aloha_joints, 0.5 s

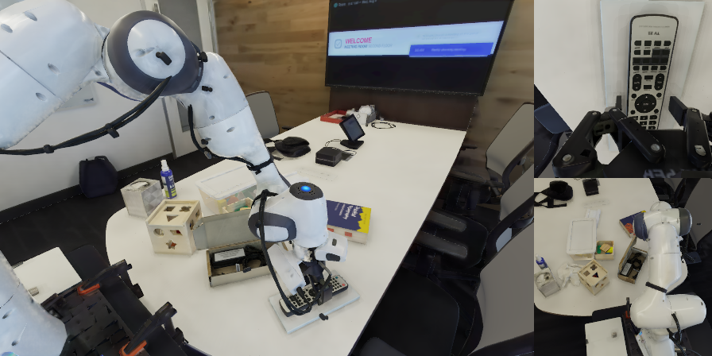R joints -8 58 -13 -107 47 167 -35, 539 -266 31, 10 -5 -99, 44 90 0, 66. Camera 81 -495 648, 68 57 -45, 63 -78 -3
[-0.145, 1.005, -0.231, -1.866, 0.815, 2.912, -0.614, 0.75]

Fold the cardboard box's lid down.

[0.054, 0.740, -0.378, -2.082, 0.725, 2.802, -0.435, 0.75]
